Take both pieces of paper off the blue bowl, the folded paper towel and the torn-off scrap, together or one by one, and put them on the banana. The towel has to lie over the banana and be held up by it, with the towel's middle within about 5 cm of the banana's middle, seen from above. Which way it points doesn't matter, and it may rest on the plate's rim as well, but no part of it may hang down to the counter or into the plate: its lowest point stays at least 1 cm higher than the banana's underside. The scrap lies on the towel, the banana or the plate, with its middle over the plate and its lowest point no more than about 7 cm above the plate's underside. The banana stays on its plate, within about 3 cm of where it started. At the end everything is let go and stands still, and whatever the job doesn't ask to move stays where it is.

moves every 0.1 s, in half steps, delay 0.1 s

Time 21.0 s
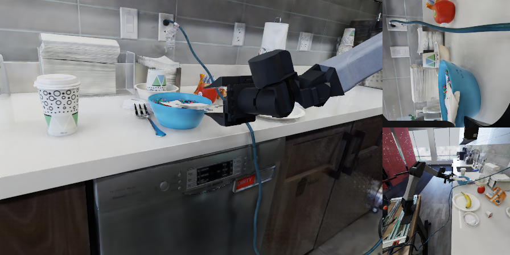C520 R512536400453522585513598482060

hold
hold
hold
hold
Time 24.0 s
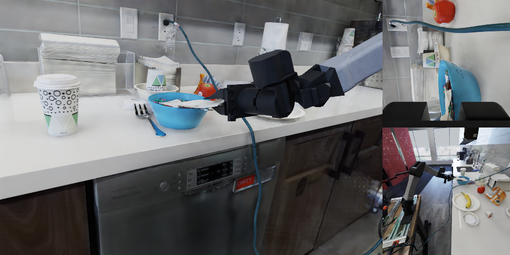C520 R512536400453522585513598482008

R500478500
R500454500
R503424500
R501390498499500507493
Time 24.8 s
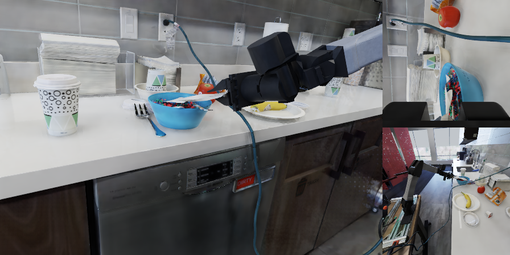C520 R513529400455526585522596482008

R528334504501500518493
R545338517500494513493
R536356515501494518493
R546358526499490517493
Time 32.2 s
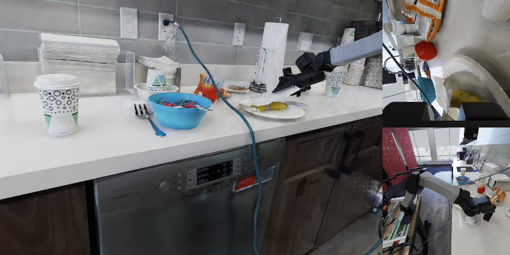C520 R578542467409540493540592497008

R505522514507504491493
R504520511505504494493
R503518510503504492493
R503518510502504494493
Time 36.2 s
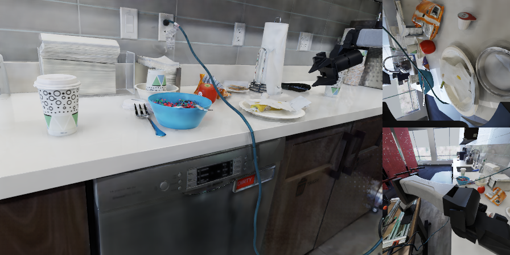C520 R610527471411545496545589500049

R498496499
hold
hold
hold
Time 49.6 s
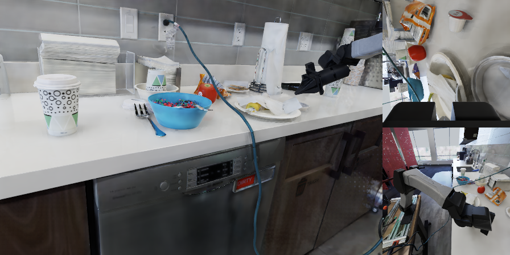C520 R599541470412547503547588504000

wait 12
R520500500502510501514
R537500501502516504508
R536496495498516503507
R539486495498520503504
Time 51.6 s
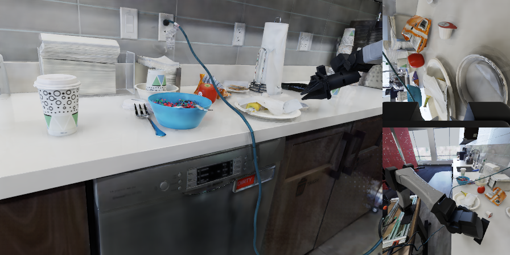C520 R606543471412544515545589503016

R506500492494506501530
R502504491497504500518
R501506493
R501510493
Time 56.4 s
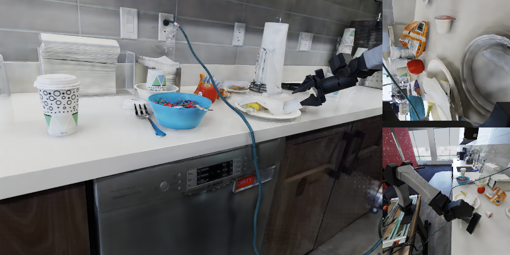C520 R597545466414545525545589495046

R483492515
R485494513
R483494515
R483494515
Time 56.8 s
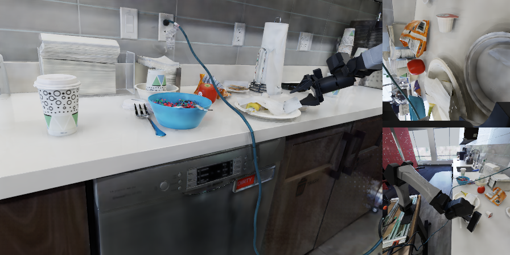C520 R595545466414545525545589495046

R485494516
R488494516
R494496518
R495494519
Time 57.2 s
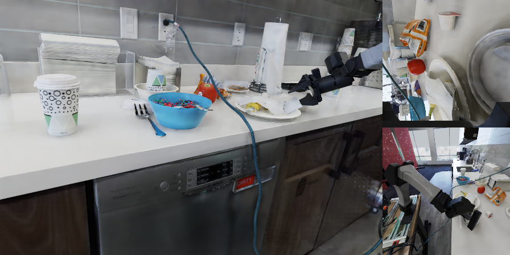C520 R593545466414545525545589494046

R497496518
R497494518
R496500515
R498506509
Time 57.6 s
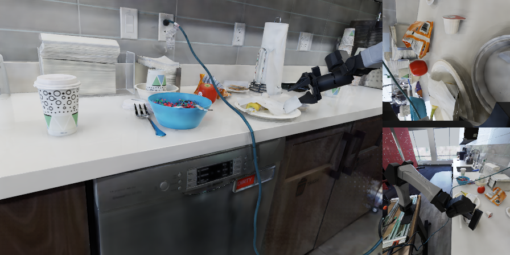C520 R593543467414544526544590497046

R499514504
R499514502
R500510500
hold
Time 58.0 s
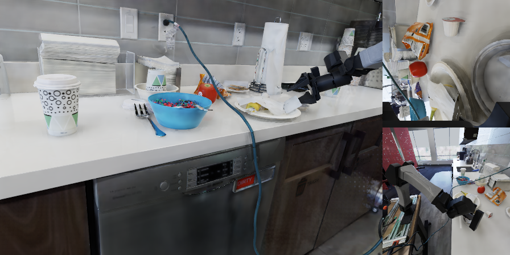C520 R593544468414544526545589496046

hold
hold
R500500500500500500460
R500500500500500500460
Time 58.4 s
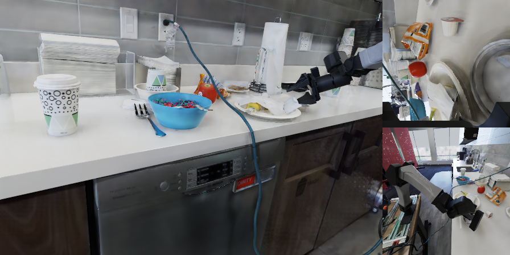C520 R593544468414544526545589496038

R500500500500500500469
R500498500500500500490
R500500500500500500493
R500500500500500500493
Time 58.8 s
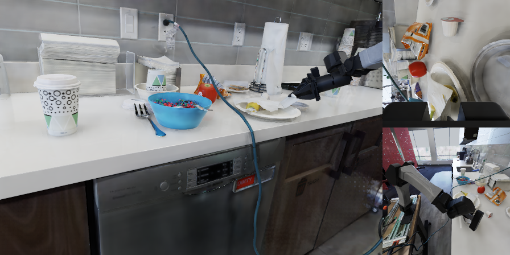C520 R593544468414544526545589496007

R500500500500500500493
hold
hold
hold
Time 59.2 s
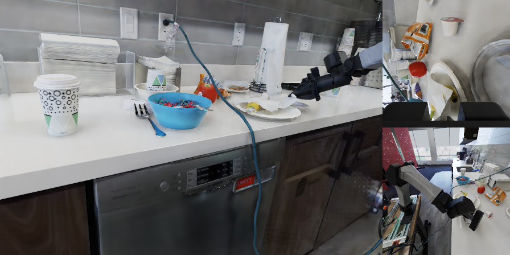C520 R593544468414544526545589496007

hold
hold
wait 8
R493488502500496510493
R486476502499492517493
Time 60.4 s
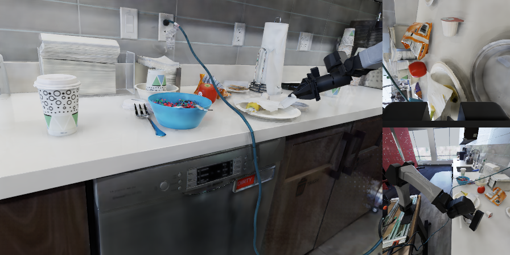C520 R593544468414544526544590496007

R479474501497480520493
R474476498494470518493
R470482497495458514493
R469486494499452512493
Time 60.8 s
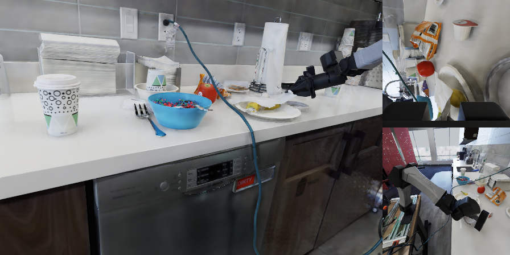C520 R590541471410538519538592496007

R476488492509462512493
R481494492514466508493
R485498491510472503493
R485502496513474503493
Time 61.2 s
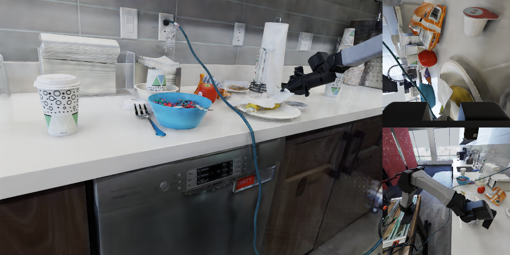C520 R586541471407537502537593499007

R486510495514480498493
R491514495514484495493
R492516497512488494493
R494520501513492493493
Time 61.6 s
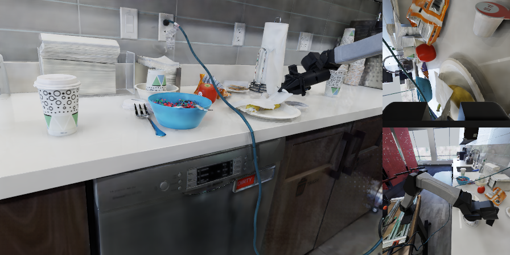C520 R584541471408539495539592505007

R497518500509494495493
R500514500505496496493
R500510500
R500510500
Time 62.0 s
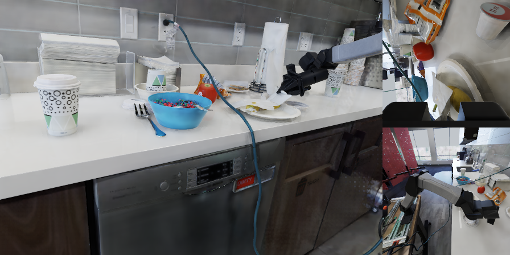C520 R583543471409541494541591509007

R501508498
R501508498
R501508498
R500506500
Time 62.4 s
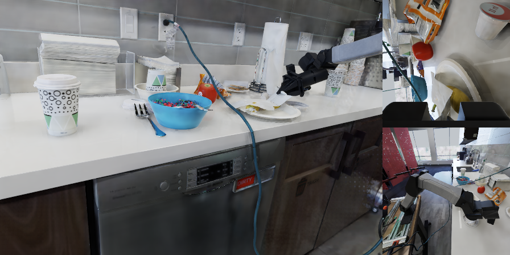C520 R583543471409542494541591509007

hold
hold
hold
hold
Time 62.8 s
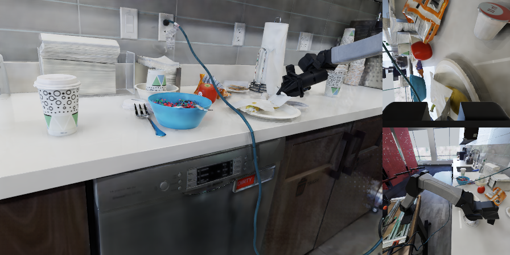C520 R583544471409542494541591510007

R498496499500500500514
R498496499500500500508
R496490499500500500514
R496486499
R494484498500500500516
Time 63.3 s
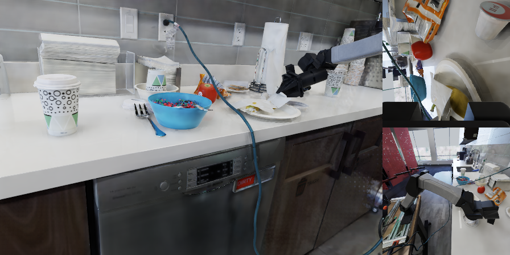C520 R583543471410542493541590510019

R494484498500502500512
R496488499500502500520
R498488499500502500511
R500488500500502500507
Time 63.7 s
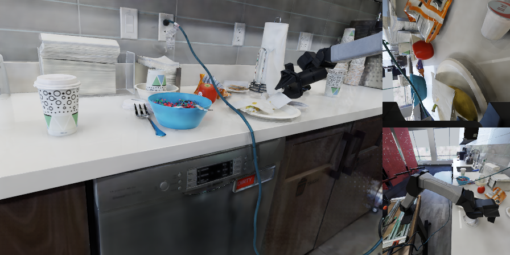C520 R582543470410543493542590511043

R502488501
R500488500
R500486500
R500488500
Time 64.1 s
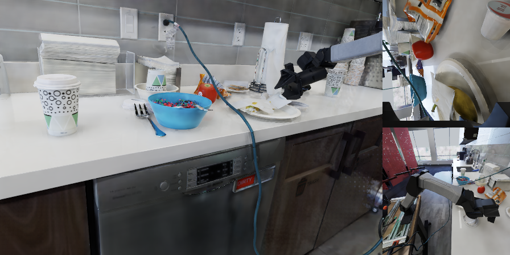C520 R582543470410543493542590511045

R500488500
R500488500
R500488500
R500488500
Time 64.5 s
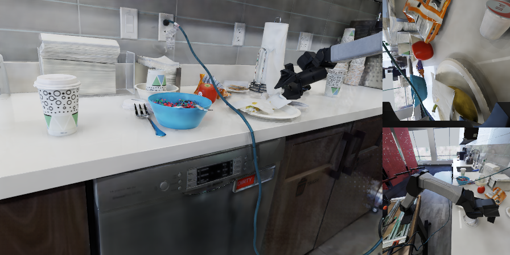C520 R582543470410543493542590509045

R500490500
R500490500
R500490500
R500490500
R500490500
R500492500
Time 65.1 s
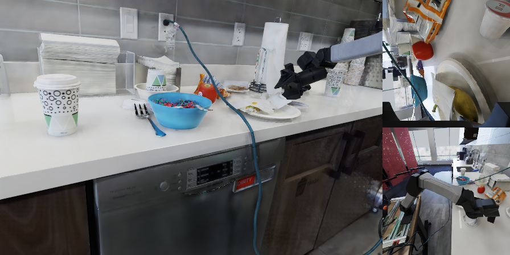C520 R582542470410543493542590509045

R500494500
hold
hold
hold
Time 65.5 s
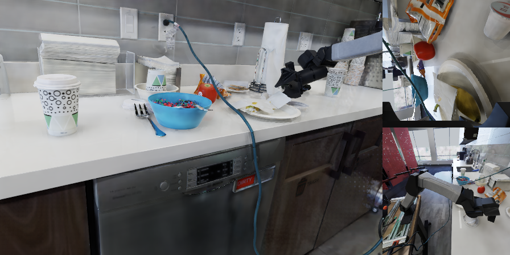C520 R582541470410543494542590510045

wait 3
R519500505
R537498508
R550496514
R562498521
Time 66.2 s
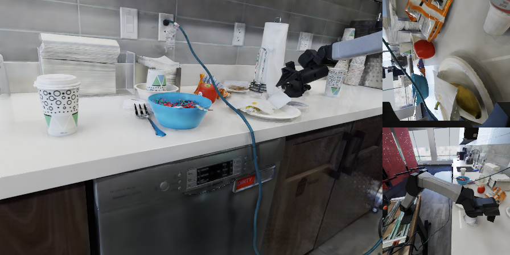C520 R583540470410544493543590509045

R566504523
R562512521504498505500
R563520513502508504500
R567528509499518502500
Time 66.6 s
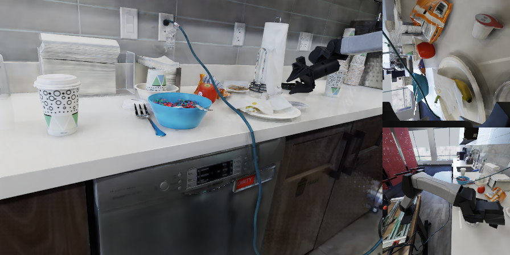C520 R593536473410544496543590511045

R569528493491528498500
R565512485490532497500
R555504485488532496500
R537506485485522496500
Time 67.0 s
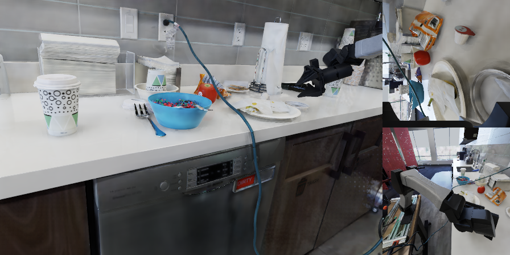C520 R603538474410543510544589511045

R533518487482520497500
R532530492482518497500
R533530490484518495500
R533524493485518496500
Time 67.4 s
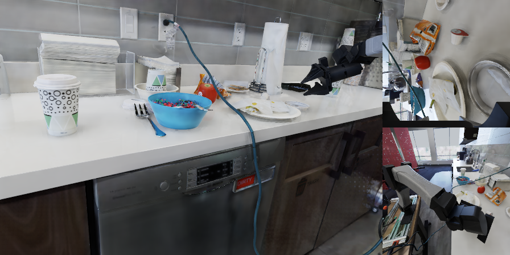C520 R606536473412544517545589505045

R532520492490518497500
R530520491490516497500
R530522491487516497500
R523524493487512497500
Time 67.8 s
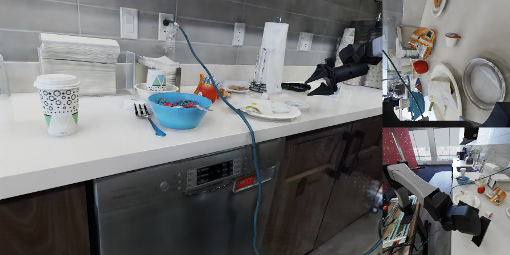C520 R610536472414545524547588502045

R518526493487510497500
R513526493488506499500
R513526493490504500500
R513526493490504500500
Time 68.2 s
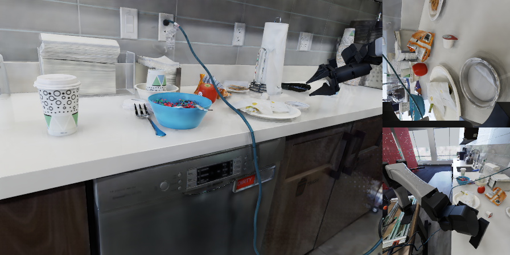C520 R611536472415546526547588500045

R513524493490504500500
R509520495493504499500
R505512496
R501506498
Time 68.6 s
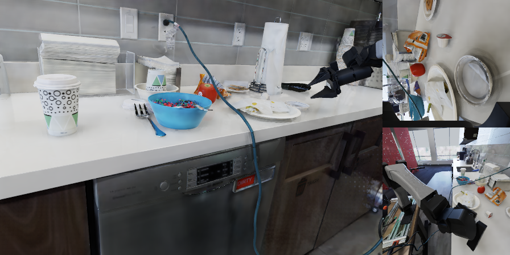C520 R612539472415547526547588496045

hold
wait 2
R491500493500494487500
R479500484502488474500
R470496487510482465489
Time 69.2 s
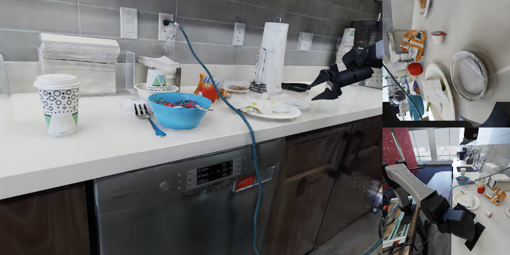C520 R613540469417551523550586490045

R459492494521476460489
R459500494520474458489
R464510495517476455500
R467520497516478454487
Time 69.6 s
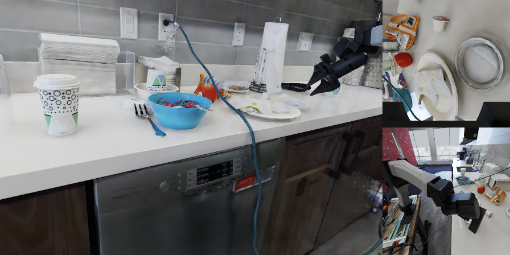C520 R607536465426565516566575499027

R467528497511478453500
R468534495510478452488
R468534498510478452500
R467536497510478452492
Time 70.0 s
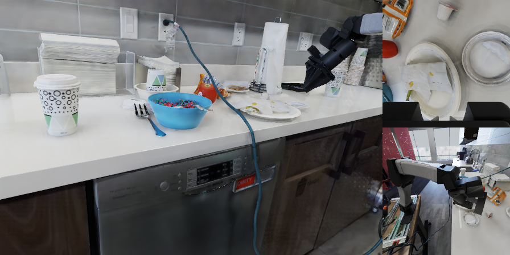C520 R602535461441580512581559509013

R464538497508478453500
R461546495509478456500
R462550496508480461500
R468548498506482466500
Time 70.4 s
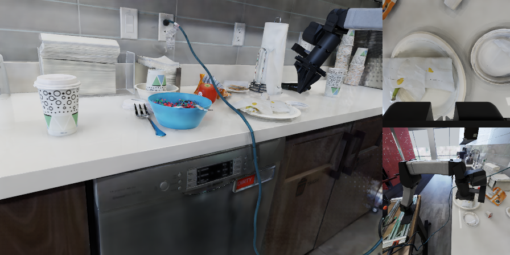C520 R596538458458590509590539520004

R480540502504488475500
R484536505503490480500
R483532502502490481500
R477532500501488483500
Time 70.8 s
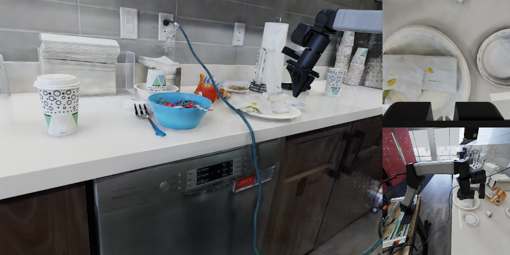C520 R593541457469595510593528524004

R475534496499488484500
R475536496499488484500
R478534496499490484500
R478534496499490484500
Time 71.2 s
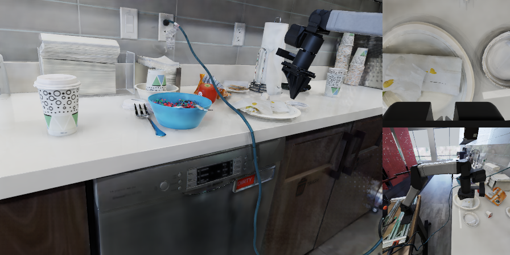C520 R591543456475596509594522528004

R481530498499490489500
R484526501498492493500
R487524500498494496500
R490522500498494496500
